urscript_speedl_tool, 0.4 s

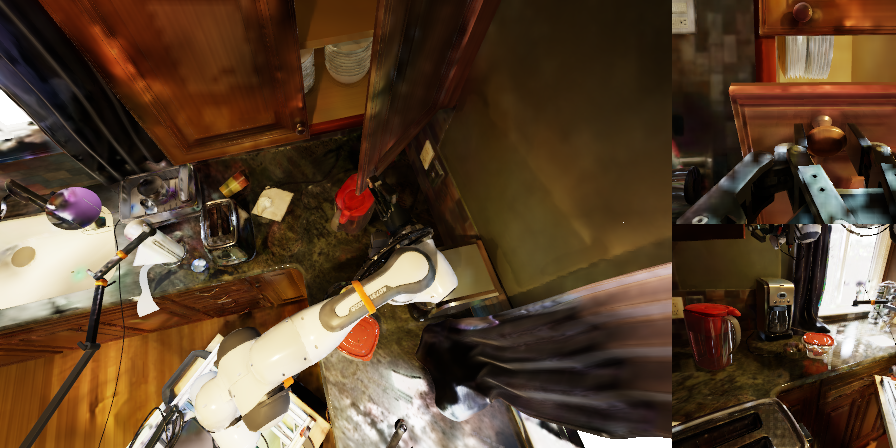R 104 742 453, -45 1 89, 0 -100 1, 31. Camera 1324, 0 91 41, 100 0 0

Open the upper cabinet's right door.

speedl(in_tool([-0.038, 0.000, -0.063, -0.01, 0.13, 0.01]), a=5)
rq_move(255)
